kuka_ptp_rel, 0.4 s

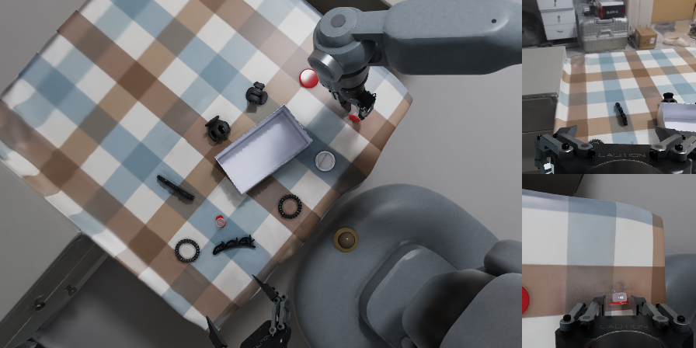R joints -25 59 -33 66 151 26 81, 340 -215 24, -34 -2 -94, -94 -5 34, 34. L joints 110 -69 -27 -124 -14 13 -7, 311 214 221, 83 -10 -55, -14 -99 -2, 101. Camera 373 57 952, 4 -4 -100, -76 -65 0

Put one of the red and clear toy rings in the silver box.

R: PTP_REL {A1 -0.28, A2 0.21, A3 0.14, A4 -0.58, A5 0.12, A6 -0.26, A7 -0.54}
R: GRIP(0.0)
